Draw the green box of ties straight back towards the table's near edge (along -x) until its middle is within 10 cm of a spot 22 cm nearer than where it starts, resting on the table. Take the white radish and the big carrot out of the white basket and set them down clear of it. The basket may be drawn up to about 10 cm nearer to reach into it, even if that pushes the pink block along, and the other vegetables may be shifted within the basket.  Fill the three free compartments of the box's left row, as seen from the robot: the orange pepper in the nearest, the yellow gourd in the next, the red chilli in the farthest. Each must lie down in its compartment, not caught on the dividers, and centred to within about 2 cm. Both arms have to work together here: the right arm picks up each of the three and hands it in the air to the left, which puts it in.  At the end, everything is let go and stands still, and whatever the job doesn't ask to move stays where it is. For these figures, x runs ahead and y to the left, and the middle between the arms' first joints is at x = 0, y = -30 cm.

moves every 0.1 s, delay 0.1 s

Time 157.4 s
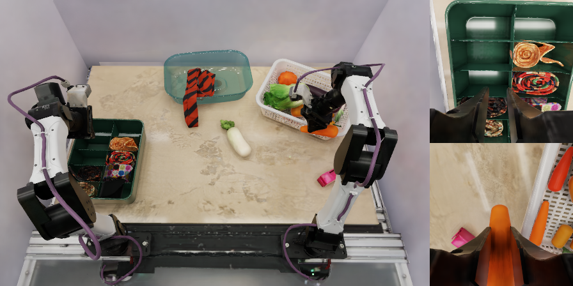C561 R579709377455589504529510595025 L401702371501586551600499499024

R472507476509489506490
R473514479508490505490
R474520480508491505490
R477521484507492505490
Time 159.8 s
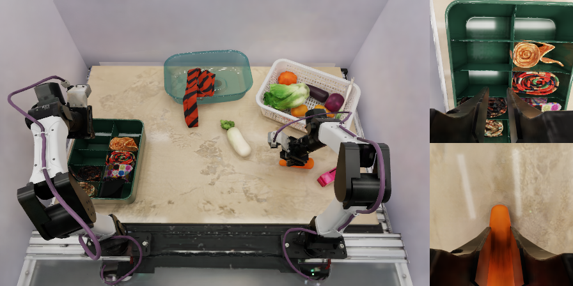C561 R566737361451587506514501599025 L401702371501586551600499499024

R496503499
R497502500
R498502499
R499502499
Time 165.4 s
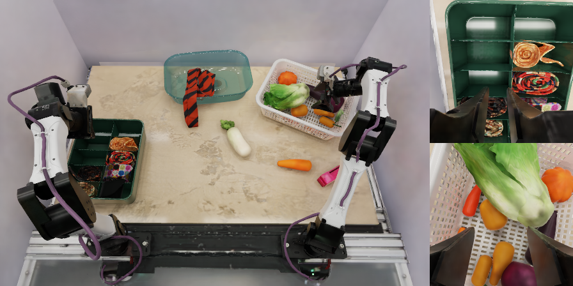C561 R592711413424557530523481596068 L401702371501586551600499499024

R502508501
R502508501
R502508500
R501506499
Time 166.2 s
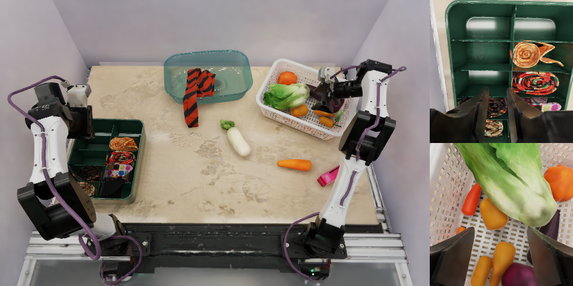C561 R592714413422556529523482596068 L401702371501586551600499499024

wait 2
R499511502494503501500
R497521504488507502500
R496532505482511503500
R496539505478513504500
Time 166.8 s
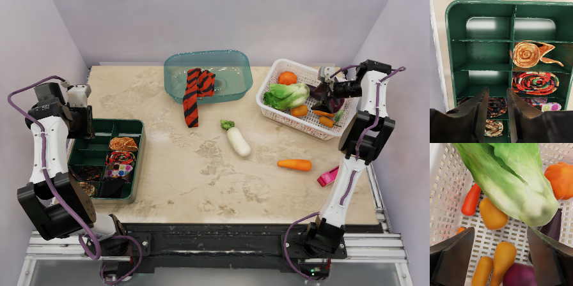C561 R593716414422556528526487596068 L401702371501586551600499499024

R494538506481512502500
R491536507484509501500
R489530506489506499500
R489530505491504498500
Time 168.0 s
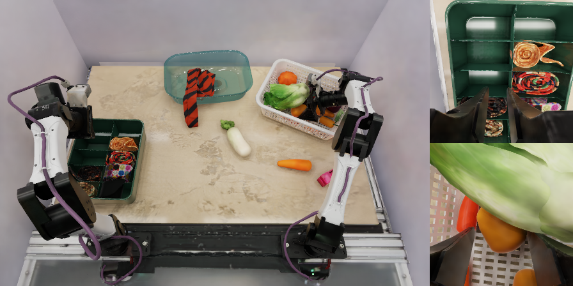C561 R587735416421556525538512592068 L401702371501586551600499499024

R495513503499500496500
R496513501499500496500
R497512500498500496500
R497512499498500496500
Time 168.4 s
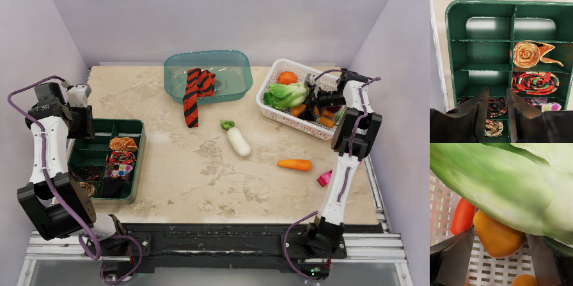C561 R586736417422556526538511592068 L401702371501586551600499499024

R497511499498500496500
R498511499498500496500
R498511498498500496500
R498509498498500497500
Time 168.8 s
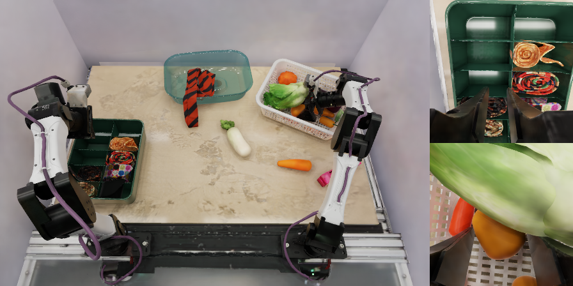C561 R586737417422557526538511592068 L401702371501586551600499499024

R499505499
hold
hold
hold
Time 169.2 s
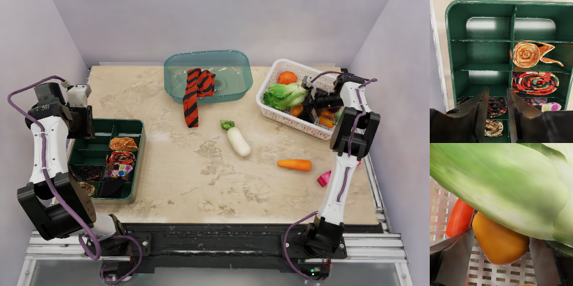C561 R585739417422558525538512592068 L401702371501586551600499499024

R502500500500500498473 L500500500500500500540
R502500500500500498473 L500501500500500500540
R501500498499500499480 L501501500500500500540
R500499497498500500486 L501500500500500500523
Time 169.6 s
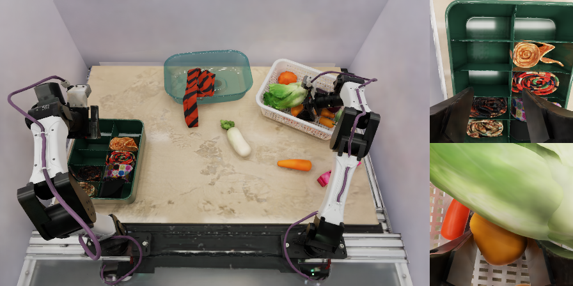C561 R585739418423559526538510592056 L401702371501586551600499499064

R500499496498500500486 L500500500500500500518
R500499497498500500486 L500500500500500500508
R500499497
R500499497
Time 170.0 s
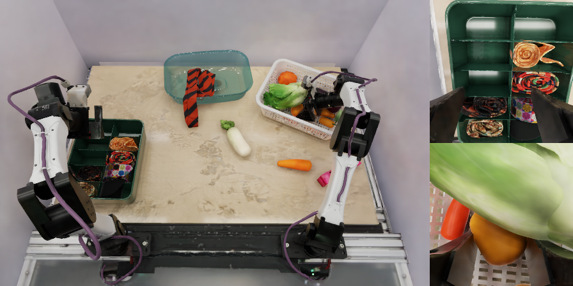C561 R585739418423559526538509592056 L401702371501586551600499499084

R500499497
R508487493 L511499499496500497500
R516475489 L522497499493499494500
R517474490 L522497498493498493500
R516461495505500500490 L525498499492498492500
R516450501511500501490 L525502496489497491500
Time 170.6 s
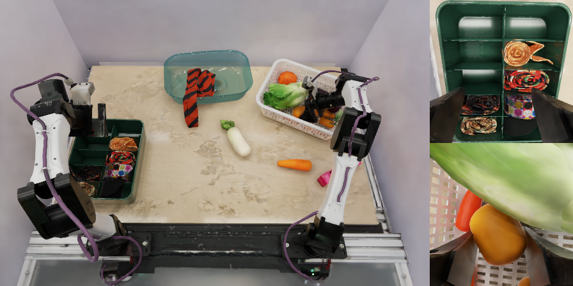C561 R587737413424562521538516591055 L405700371504587549600496498084

R513443504514500501490 L526503496488497491500
R510432508518500501490 L527502497488497491500
R507426511521499501490 L527501496488496491500
R504425512522499501490 L527501495488496491500
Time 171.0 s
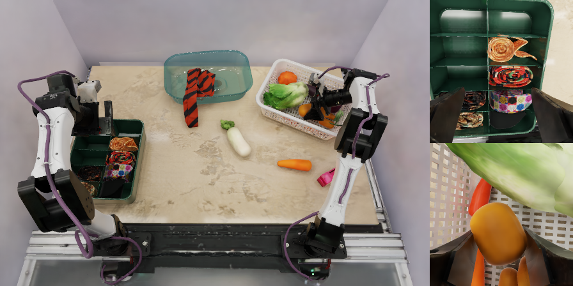C561 R590728411425562523539513591055 L412699370509590543600490500084

R503438511519499502490 L521501496490497492500
R499439510521498502490 L523502495490497492500
R496436508523497503490 L525501495489497491500
R494432506525497503490 L529500496489497490500
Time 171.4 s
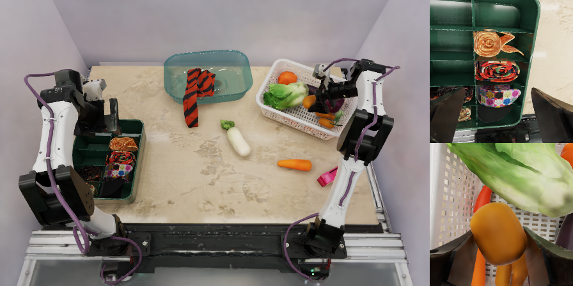C561 R590716411427562528538504592055 L417699370512592537599485503084

R483434500530493502490 L536499496487497488500
R474441496533490502490 L539499495485497487500
R466455493536486501490 L543498494484497486500
R460463496539484500490 L544498493483496485500
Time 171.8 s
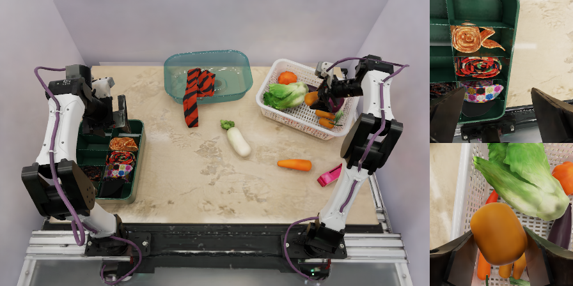C561 R587704405427560533535491593055 L426697370519594529597478505084

R467470505534486501490 L533499492486496488500
R466473506535486501490 L533498492486496488500
R467472506537485501490 L535498492485496488500
R472476504531487502490 L531498494487497490500
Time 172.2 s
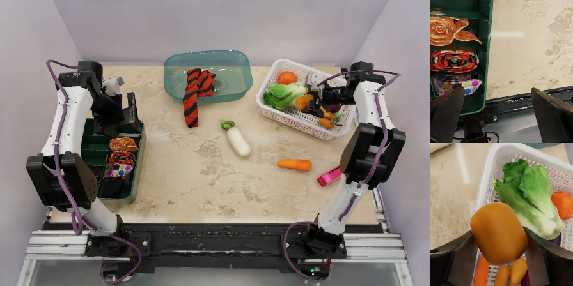C561 R576703398425556536522470593055 L435696369528594520595470511084

R467469502534485503490 L534498493486498489500
R464467502536484503490 L535498492485497488500
R469473500531486504490 L529497493487497490500
R464470498532485504490 L533497493486497489500
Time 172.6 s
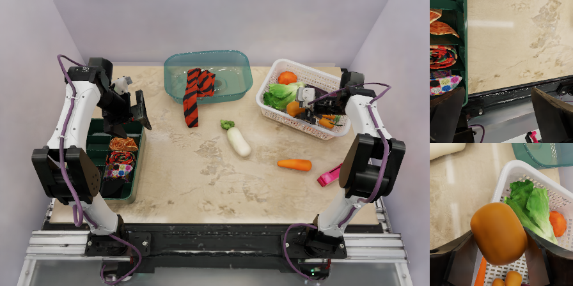C561 R569702394423552537513456589055 L443695369534593513592464514084

R463468499535484504490 L536497492485497488500
R469472499530486505490 L531497493486498489500
R465470496532485505490 L534497493486498488500
R463468496534484505490 L536496493485497488500
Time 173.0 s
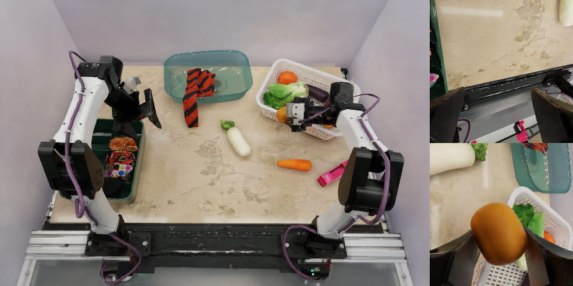C561 R560702389420547537504442581055 L451694369541591506589458518084

R468472496530486505490 L531496493487497490500
R463468494532484506490 L535495493486498488500
R462467494534483507490 L537494493485497487500
R468471494529485506490 L530495494487497489500
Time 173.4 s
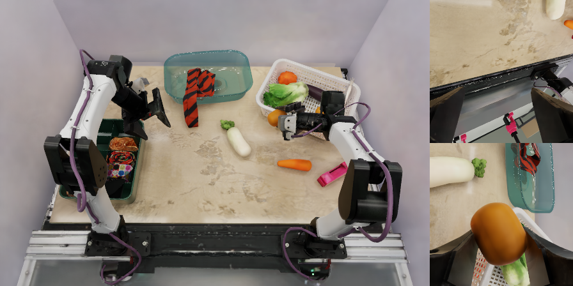C561 R551701385417541537497429570055 L459693368548588500585453523084

R464469490531484507490 L534495493486498488500
R463467489533483507490 L536494493485498488500
R468470490529485507490 L531495494486498489500
R464468487531484507490 L534495494485498489500
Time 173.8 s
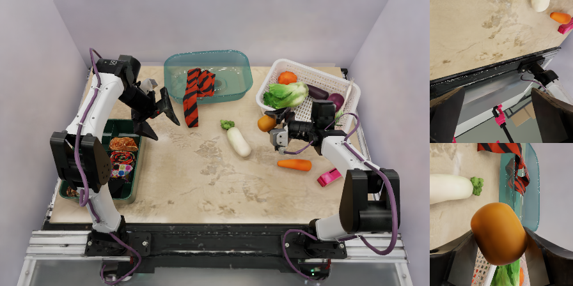C561 R542702380412534534491418557055 L467692367556583495581448528084

R463466487533484508490 L535494493484497488500
R468469487529485508490 L529494495486498490500
R465468485530484509490 L532494494484498489500
R464466484531484510490 L534494495483498489500
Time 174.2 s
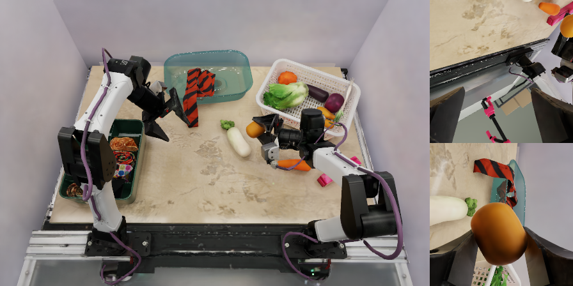C561 R533701375408526530487409541055 L475691367562578489576444533084

R469470485527486509490 L529494495485498491500
R466472481527485509490 L532495493484498490500
R466473482529485510490 L534495493483498490500
R471479483524486508490 L528495495485498491500
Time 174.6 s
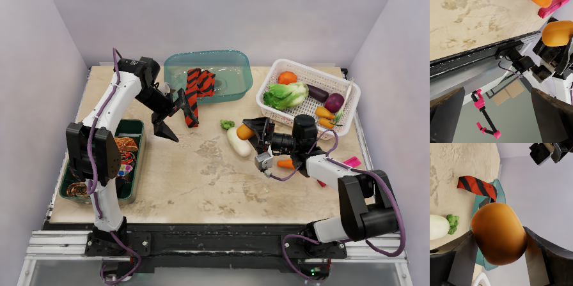C561 R524698371405517525488403521055 L482691366567572482572443539084

R470481482524486509490 L530498496485498491500
R474477483525488509490 L529499497485498490500
R472478481525488509490 L529498497486497490500
R480480485520490508490 L523500497488498492500
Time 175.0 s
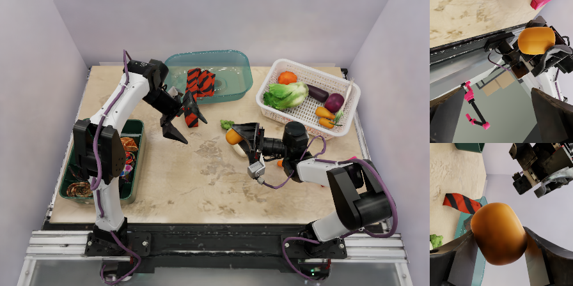C561 R514698365402509515491400505055 L490690364572565476568443546084

R484479489520492508490 L521502497489498493500
R488480491519493508490 L518504496489499493500
R486483489517493507490 L517506495488499494500
R487485488515493506490 L517507495488500494500
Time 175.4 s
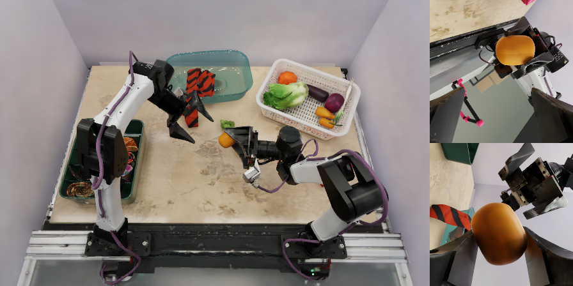C561 R510696363401504511495400495055 L493689365575562476564441549084

R490485490515494506490 L515508495488499495500
R491486491514495506490 L514508495489500495500
R491488491514495506490 L513507494489500495500
R491488490513495505490 L513506495489500495500
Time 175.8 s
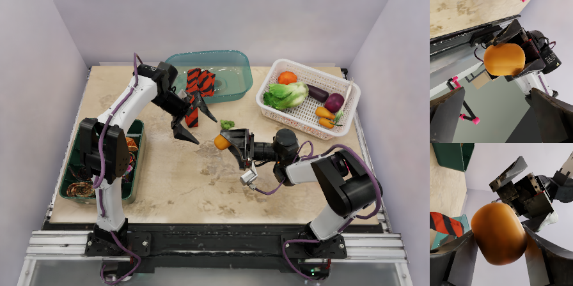C561 R506695361400501507498401489055 L496690364577559474562441551084

R493488492512495505490 L512507495489500496500
R496488494511497504490 L510507495490500497500
R498489496510497504490 L508507495491500498500
R499489496510497504490 L506507494491500498500
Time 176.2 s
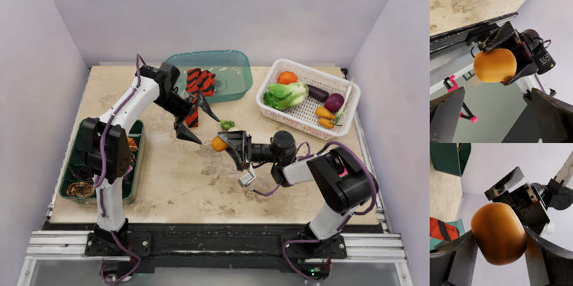C561 R504695359400500505500401486055 L498690364578557474561441552084

R499490497509498504490 L505506494491500498500
R499490496509498503490 L505506494491501498500
R499491496508498503490 L505505495493501498500
R500490496507498502490 L503504496494501499500
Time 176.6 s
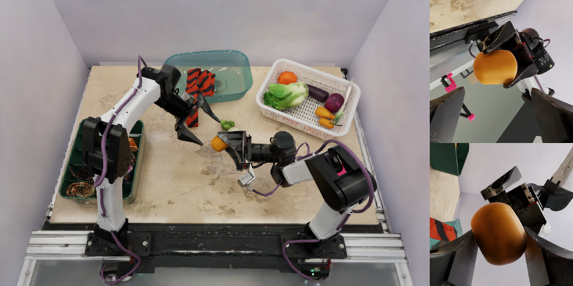C561 R504694359400498505501402482055 L499691364579555471560442555084

R500492497505498502490 L501501497497500499500
R500496498503498501490 L500498498
R500497499 L499498499
L499498500
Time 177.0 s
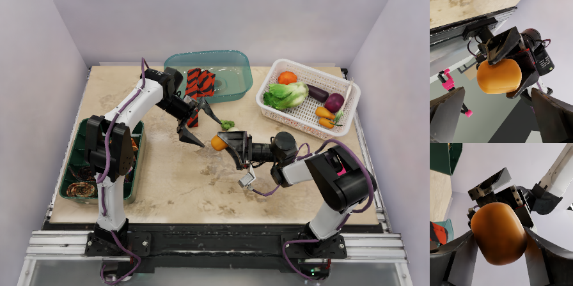C561 R504692359400496503503403478055 L500692363579553469560443557084

L499498500
L499498500
R500500502 L499498500
R500500502 L499498500
R500500502 L499498500
R500500502 L499498500
R500500502 L499498500
R500500502 L499498500
R500500502 L505500496499503499500
L510503492497505497500
L510502493497505498500
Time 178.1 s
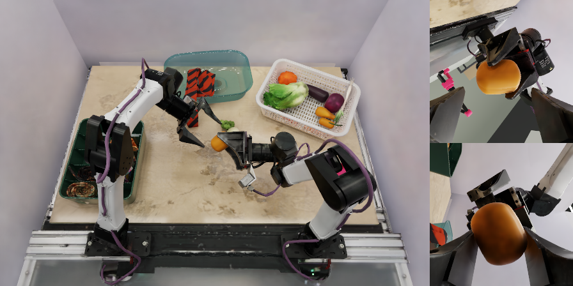C561 R504692358400496502503403478055 L500692363579553469560444557085

L513504491497505497500
L514508493498504498500
L514509495498503498500
L511510497
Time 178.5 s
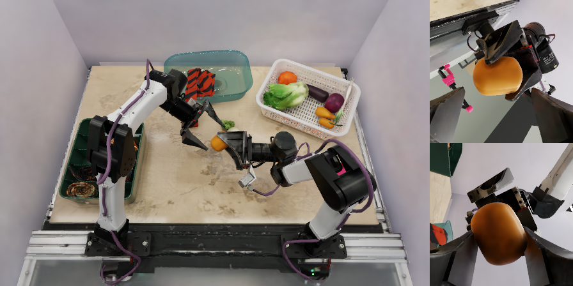C561 R504692358400496502503403478055 L503691360579551465561444555085

L510511498
L509510499
L511510498
L512509497
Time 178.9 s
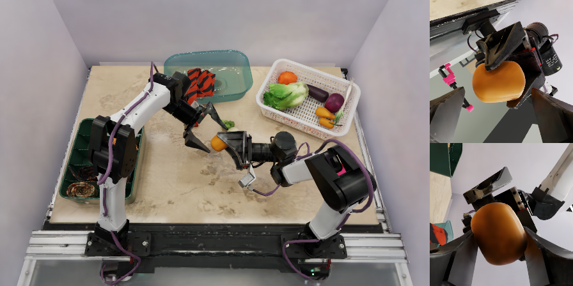C561 R504692358400496502503402478055 L505693358578551464562444555085

L512508497
L509505499
L506502501
L504500501
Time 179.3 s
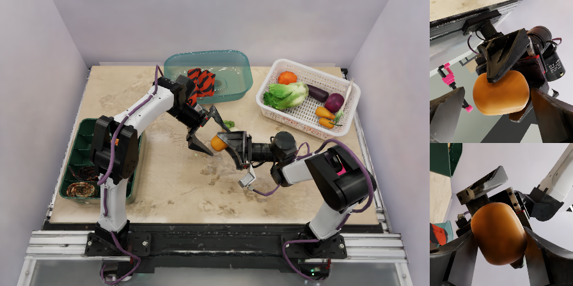C561 R504692358400496502503402478055 L507695357578551463562445556085

L503500501
L503500500
L503500500
L503500500
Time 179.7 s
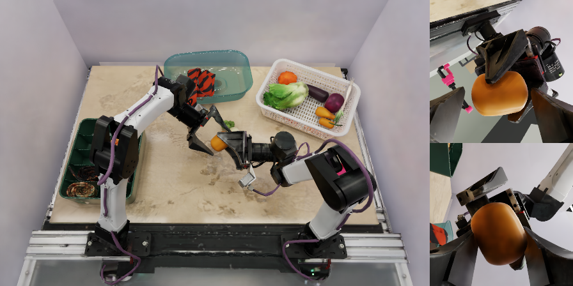C561 R504692358400496502503402478055 L507695357578550463562445556085

L502501499
hold
hold
hold
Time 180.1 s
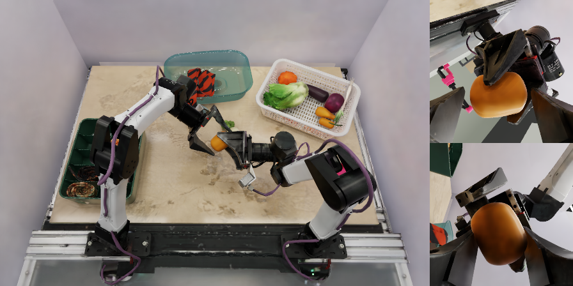C561 R504692358400496502503402478055 L508695357579550463562444556085

hold
hold
L500500500500500500465
L500500500500500500465
L500500500500500500475
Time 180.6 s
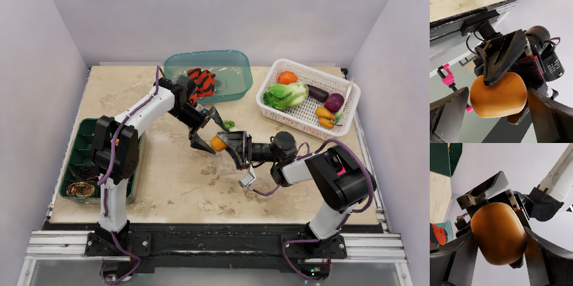C561 R504692358400497502503402478055 L508695357579549463561444556062

L499501500500500501488
L499501500500500501488
L499501500500500501489
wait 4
R500500501500501500517
R500500501500501500517
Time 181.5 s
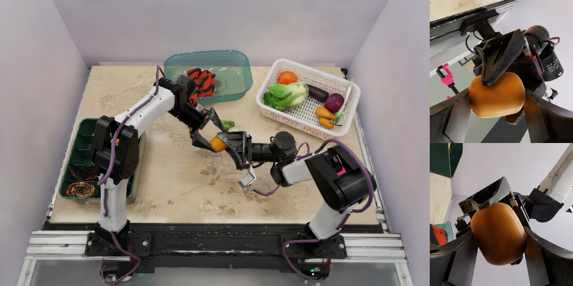C561 R504692358400497502503402478055 L508695357579549463561444556061

R500500501500501500515
hold
hold
hold
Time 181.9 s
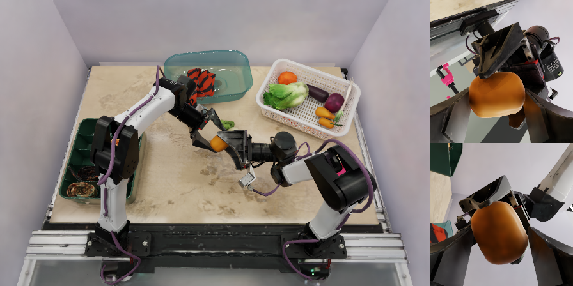C561 R504692359400497503503402478071 L508695357579549463561444556061

hold
R510500499 L490501501
R520500499 L481501501
R530500500498501500500 L470501500502500501490
R535500499495502499500 L462502501502500503490
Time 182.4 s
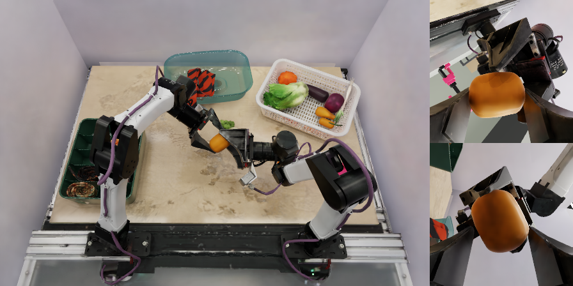C561 R507692361400497505502403478071 L506695357578550463562444555061

R532502498490503499500 L454504499506501506490
R527503499487504498500 L450503496509503510490
R522509501483506497500 L451503494511505511490
R521514504479507496500 L449501493513506513490
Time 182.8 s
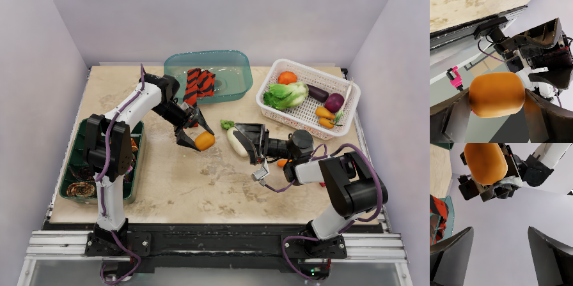C561 R519689365401497515500402480071 L492698360575557466565445552061

R521518506477508496500 L449502493514506513490
R522521508476509496500 L450502494514506513490
R523522511475511497500 L449503495515505514490
R523521511475512497500 L448505494514505514490
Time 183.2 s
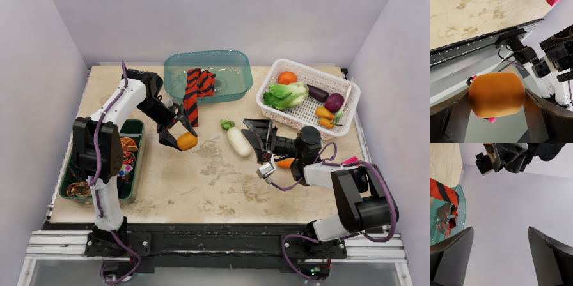C561 R524689367403501523497400491071 L480699360568568472572447544061

R522519511477511497500 L450506494513505514490
R523516512478512497500 L449506495512505515490
R523514514478512497500 L449507496512506515490
R522512513479511498500 L450507495511505515490
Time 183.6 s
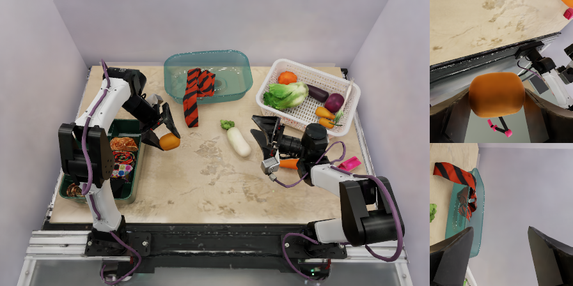C561 R533692372407509536494401511071 L465700361556580481581451533061

R522512513479511498500 L448507495511505516490
R522513512479511498500 L447507495511505516490
R521513511479511498500 L448506496512506516490
R522511511480512498500 L447507497512506516490
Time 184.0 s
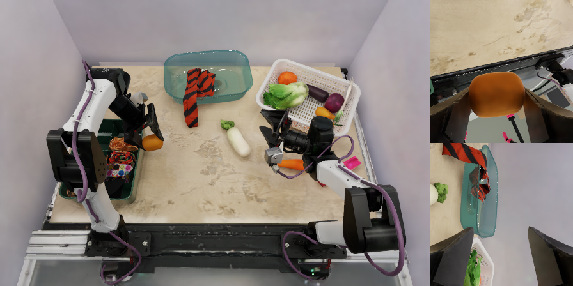C561 R539694377412517545494403524071 L452702361546588487587458527061

R523511511480512498500 L447507499513506516490
R523510510481512498500 L449508501514505516490
R523510510481512498500 L448508503515505516490
R523511510480512499500 L447508504515506517490
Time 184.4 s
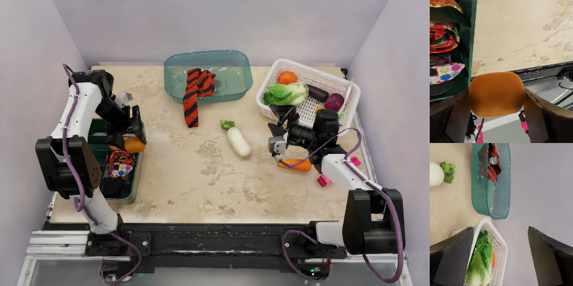C561 R547695382420527554495408539071 L436704360533594496593469519061

R522511509480512499500 L448507506515506516490
R523513510480512499500 L447508506515506517490
R523516510479513499500 L446508507516506517490
R522519509479512499500 L448507507515505517490
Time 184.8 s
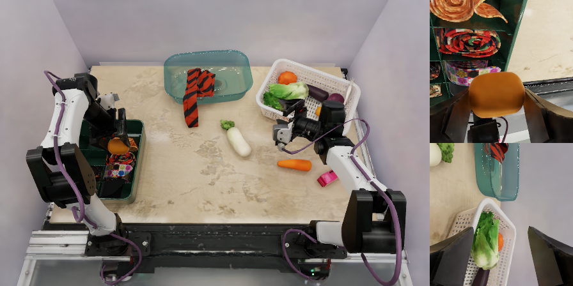C561 R554694386427535559498413549071 L424706360522597505597478514061

R522518509479513499500 L447507508515505516490
R523516509479513499500 L446507509515505515490
R523516510480513499500 L446509509514505515490
R525516510479513499500 L446512509511504512490
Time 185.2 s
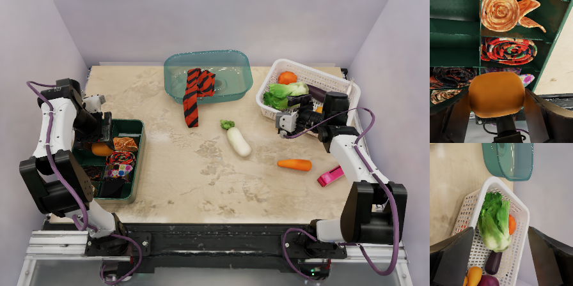C561 R562695392438547562503422562071 L408709360510598516599488508061

R526517510478514499500 L448514509509504510490
R523516508480513499500 L454514509507504507490
R525516509479514498500 L468512508505503505490
R528517510477516498500 L482511507502503503490
